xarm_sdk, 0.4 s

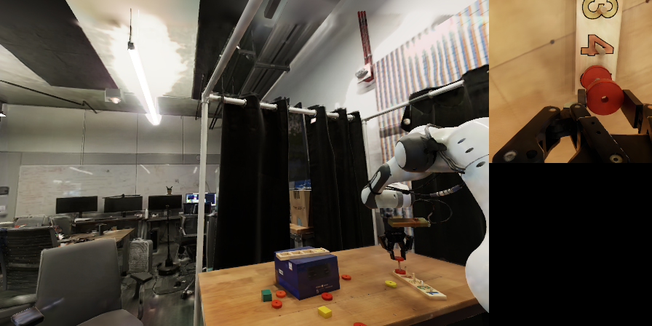R 520 -466 78, 0 0 -100, 50 86 0, 36. Camera -63 498 392, 91 -40 14, -39 -92 -4
arm.set_servo_cartesian([520.2, -465.5, 77.5, -180.0, -0.3, 149.7])
arm.set_gripper_position(373)

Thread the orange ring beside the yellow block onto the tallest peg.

arm.set_servo_cartesian([519.1, -465.9, 70.0, -179.9, -0.3, 149.5])
arm.set_gripper_position(2)
